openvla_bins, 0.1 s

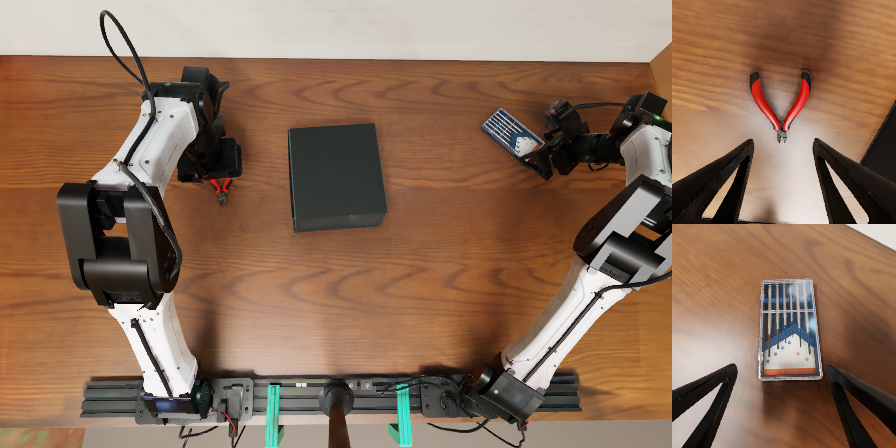R 445 -169 871, -45 -16 88, 73 -64 25, 89. L -240 -95 797, -4 32 94, 99 -7 7, 59. Camera 790, 3 -33 -94

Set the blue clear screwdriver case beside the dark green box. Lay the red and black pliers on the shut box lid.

129 127 128 128 128 128 252 127 131 136 127 127 125 144
